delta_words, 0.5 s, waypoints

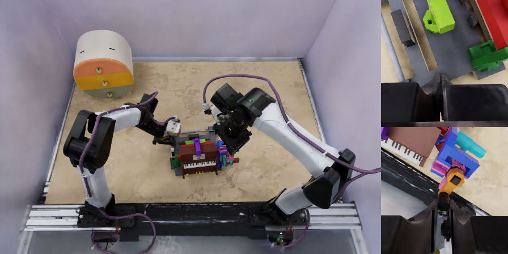R 140 755 339, -13 99 8, 78 5 62, 16. L -62 926 440, 79 58 -19, -22 -3 -98, 0. Camera 966, 0 87 49, 100 0 0

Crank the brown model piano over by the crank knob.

R left 7 down 2 away 3 tipaway 4 cw 1 tipleft 5 close 16 L left 16 down 25 near 6 tipnear 2 ccw 1 tipleft 6
